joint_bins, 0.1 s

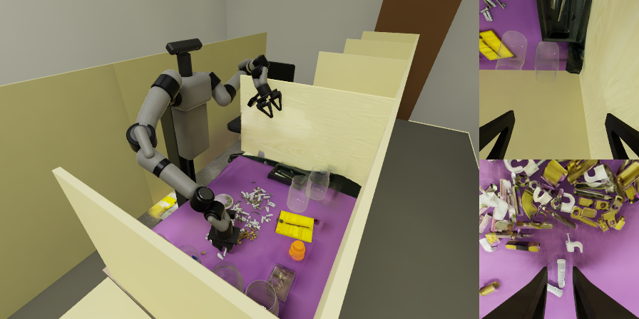R joints -39 55 -49 -76 -28 -14 -62, 453 -360 18, 0 0 -100, 93 37 0, 24. L joints 46 105 106 -139 8 -43 -80, 360 172 343, 57 3 -82, -2 100 3, 89. Camera 785 -761 769, -46 69 -56, 83 56 0

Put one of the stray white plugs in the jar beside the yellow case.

128 127 128 129 127 127 128 62 128 128 128 128 128 128 128 251
